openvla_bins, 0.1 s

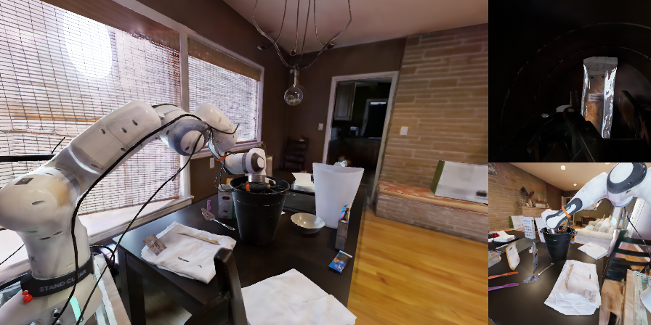R 63 280 925, 0 99 -15, -94 5 34, 46. Camera 549, 3 -98 -20

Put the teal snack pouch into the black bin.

129 105 123 129 132 127 132
